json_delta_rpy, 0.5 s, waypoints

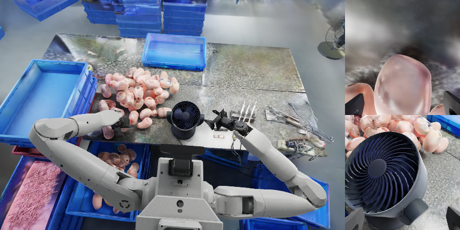R 487 -174 312, 57 70 -43, 78 -62 1, 83. L 486 417 68, 15 3 -99, -20 98 0, 79. Camera -94 35 1304, 50 2 -87, 7 -100 2

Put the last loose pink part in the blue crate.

{"right": {"position": {"x": 0.1, "y": -0.2, "z": -0.2}, "rotation": {"roll": -0.1, "pitch": 0.1, "yaw": -0.1}, "grip": 0.94}, "left": {"position": {"x": -1.0, "y": 1.5, "z": -29.7}, "rotation": {"roll": -0.1, "pitch": 0.4, "yaw": -0.2}, "grip": 0.29}}
